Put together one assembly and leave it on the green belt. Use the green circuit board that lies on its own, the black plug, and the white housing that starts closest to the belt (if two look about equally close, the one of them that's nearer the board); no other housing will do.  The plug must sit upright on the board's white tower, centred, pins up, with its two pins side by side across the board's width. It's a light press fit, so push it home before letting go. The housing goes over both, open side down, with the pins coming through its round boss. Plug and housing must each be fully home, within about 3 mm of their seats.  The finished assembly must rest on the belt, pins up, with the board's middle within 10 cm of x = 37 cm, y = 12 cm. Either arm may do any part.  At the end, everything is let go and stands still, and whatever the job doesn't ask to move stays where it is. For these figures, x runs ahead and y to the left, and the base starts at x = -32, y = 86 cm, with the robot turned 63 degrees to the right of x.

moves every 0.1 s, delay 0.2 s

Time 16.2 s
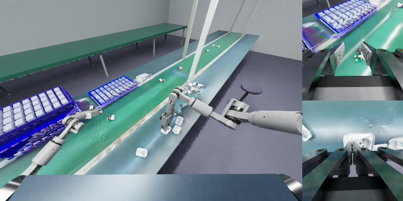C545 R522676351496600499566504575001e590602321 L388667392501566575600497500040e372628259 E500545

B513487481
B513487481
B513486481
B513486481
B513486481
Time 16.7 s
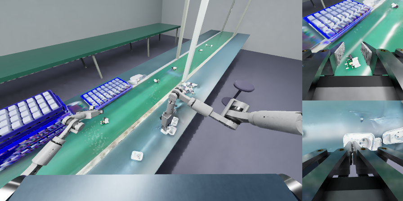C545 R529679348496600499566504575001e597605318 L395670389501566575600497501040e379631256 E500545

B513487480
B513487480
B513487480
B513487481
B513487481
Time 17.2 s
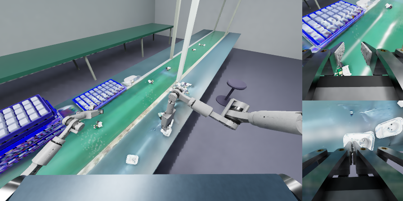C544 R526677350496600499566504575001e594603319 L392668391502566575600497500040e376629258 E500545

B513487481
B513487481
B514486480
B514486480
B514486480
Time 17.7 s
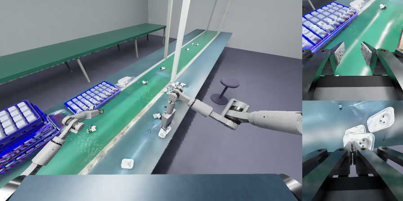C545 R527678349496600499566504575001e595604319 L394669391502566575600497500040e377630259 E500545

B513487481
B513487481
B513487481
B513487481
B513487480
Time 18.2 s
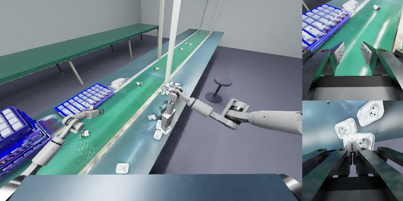C545 R528676349496600499567504575001e597602319 L395668391502566575600497500040e378628259 E500545

B513487480
B513487480
B514487481
B514487481
B514487481
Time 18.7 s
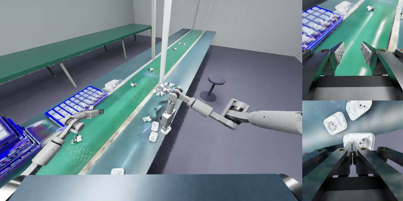C545 R523679352496600499566504575001e591605321 L389670393502566575600497500040e373631260 E500545

B513486481
B513486481
B513486481
B513487480
B514487480
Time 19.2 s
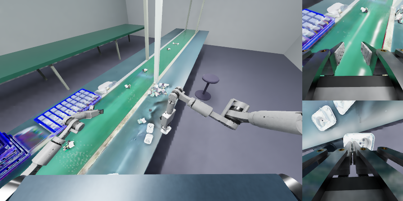C545 R526674354496600499567504574001e594600323 L393665396502566575600497499040e375626264 E500545

B514487480
B514487481
B513487481
B513487481
B513487481
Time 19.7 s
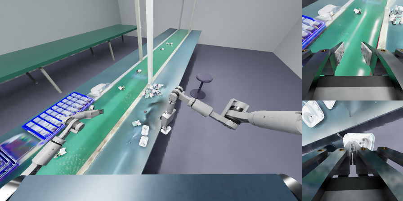C545 R528676348496600499567504574001e596602317 L395667391503566575600497499040e377627259 E500545

B514487481
B514487480
B514487481
B513487480
B513487480
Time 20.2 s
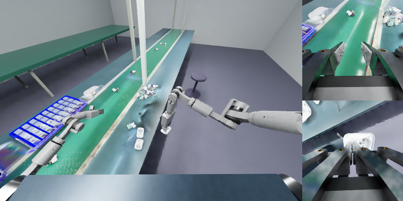C545 R528679348496600499566504575001e596605318 L394671389502566575600497500040e378631257 E500545

B513487481
B514487481
B514487481
B514486481
B514486480
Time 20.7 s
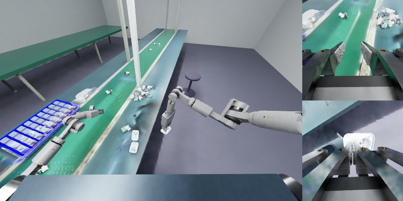C545 R525677350496600499566504575001e594603319 L392668391502566575600497500040e375628259 E500545

B513487480
B513487480
B513487480
B514487481
B514487481
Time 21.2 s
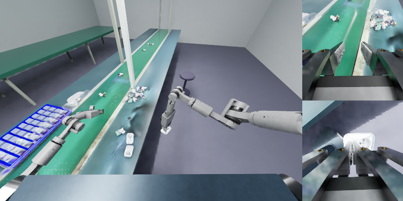C545 R523677349496600499567504574001e592603319 L390668392502566575600497499040e373629259 E500545

B514487481
B514487481
B514487481
B514487481
B514487481
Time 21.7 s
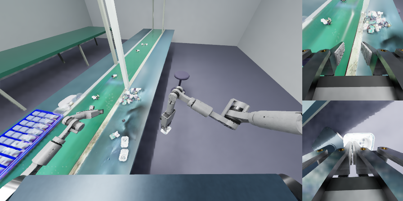C545 R526677349496600499566504575001e594603318 L392668391502566575600497500040e375629258 E500545

B513487480
B513487480
B513487480
B510490486
B507494492
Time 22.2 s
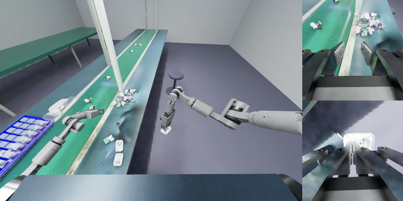C545 R525676348496600499566504575001e593602317 L392667390502566575600497500040e375627257 E500545

hold
hold
hold
hold
hold
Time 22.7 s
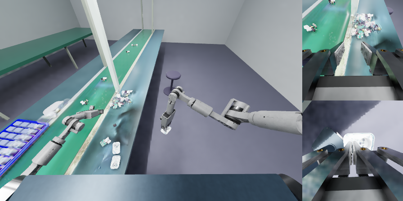C544 R523677350496600499566504575001e592603320 L389668390501566575600497501040e374628259 E500545

L505504500498502500500e500500504
L521514502494507502500e500498516
L540525503489513504500e501496532
L553532501484519506500e502492546
L555533497481523509500e503487556
L549530491480525511500e505481561
L537522487479526512500e506476562
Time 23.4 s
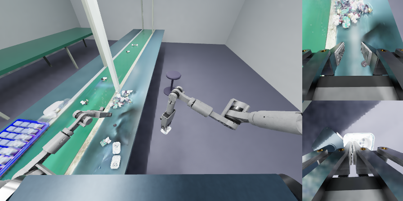C544 R523677350496600499566504575001e592603320 L407681389512581558598502478040e374625273 E500545

L520513485479525514500e508470562
L506501487481522513500e508467557
L498492489482519511500e509466550
L492487492485515509500e509469541
L491485496490511507500e506476528
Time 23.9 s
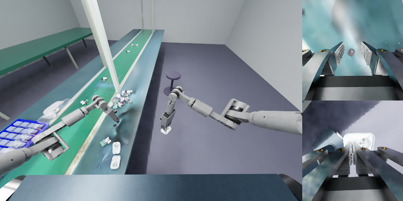C544 R523677350496600499566503575001e592603320 L420691379508599515576503436040e377613303 E500545

L494488500495506504500e504484517
L498495501e501494506
hold
hold
hold
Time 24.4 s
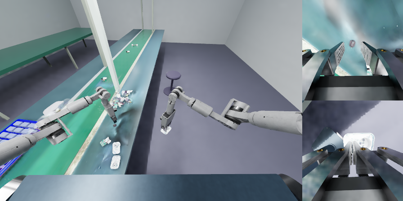C544 R523677350496600499566503575001e592603320 L417686377501600501567500425040e379603314 E500545

hold
L500505500499503500500e502500500
L499518499499509500500e503503498
L497531497500514500500e503506494
L494536495500516500500e503508493
L492535494500515500500e503508493
L494522496500510500500e502505496
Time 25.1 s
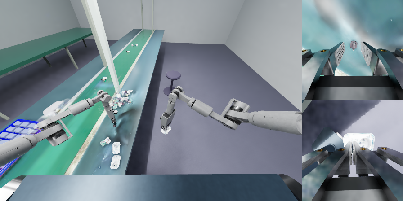C544 R523677350496600499566503575001e592603320 L416695377500600501554500416040e380604314 E500545

L497509497500503501500e501502498
hold
hold
hold
hold
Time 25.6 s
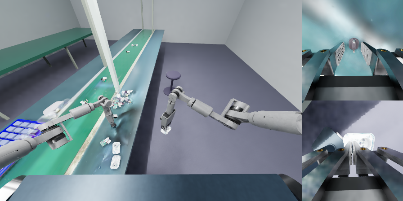C544 R523677350496600499566503575001e592603320 L413703376500600500544500410040e381606312 E500545

L500500500500500500476
L500500500500500500476
L500500500500500500483
L500500500500500500495
L500500500500500500495
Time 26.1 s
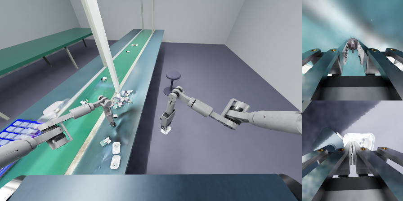C544 R523677350496600499566503575001e592603320 L413703376500600500544500410021e381606312 E500545

L500500500500500500495
L500481500500500500505
L501463500
L501457501
L499456502
L500474502
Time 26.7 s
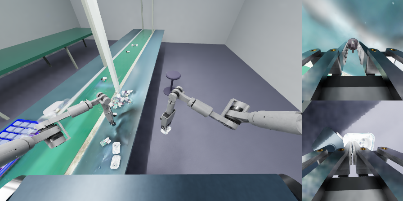C544 R523677350496600499566503575001e592603320 L414694375499600500543500410021e378605312 E500545

L501493502
hold
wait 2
L500500498500502500500e500500499
L499502494499506500500e498503496
L499505488499512500500e497506492
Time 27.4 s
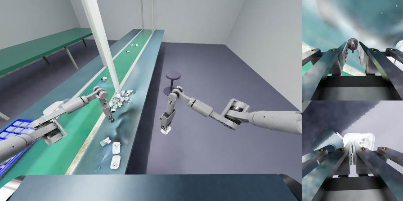C544 R523677350496600499566503575001e592603320 L414684376500600501543501410022e374602313 E500545

L500506482499518500500e494510488
L499507477499521500500e493512484
L499507473499524500500e492514480
L498507471499527500500e491514479
L498506471500528499500e491514477
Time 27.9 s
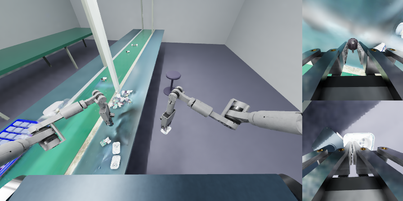C544 R523677350496600499566503575001e592603320 L413687367499600499513499401022e372606308 E500545

L497504470500528499500e491514476
L496503470499527500500e492513476
L496502472500525500500e493511477
L496500475500523499500e492510477
L496500477500521499500e494508480
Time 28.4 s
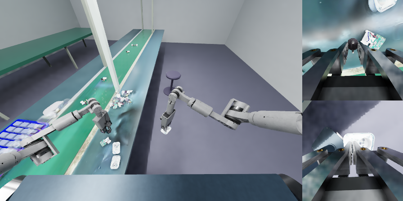C544 R523677350496600499566504575001e592603320 L412689352499600499460499408022e368613296 E500545

L497500482501516500500e495506483
L497499487500512500500e497504488
L498499492500507500500e498503493
L499500497e499501497
hold
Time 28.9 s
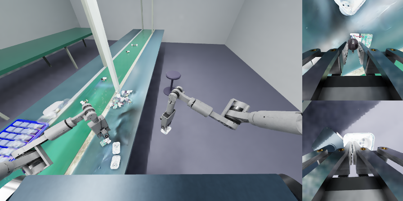C544 R523677350496600499566503575001e592603320 L411688342500600500433500425022e365617287 E500545

hold
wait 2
L499502499e500501498
L496505497e499502494
L495506496e498502493
L497503497e499501496
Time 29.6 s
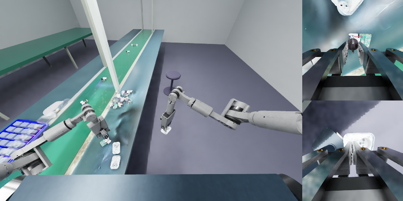C544 R523677350496600499566503575001e592603320 L410689342500600500433500426022e365617286 E500545

hold
hold
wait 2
L500504500
L500508500
L500507500
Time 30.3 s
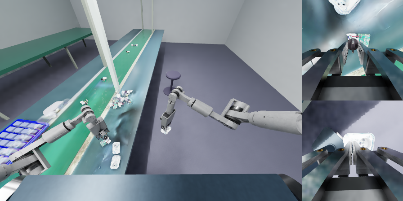C544 R523677350496600499566503575001e592603320 L409690341500600500433500426022e365618284 E500545

L500506500
L500505500
L500504500
L500504500
L500505500
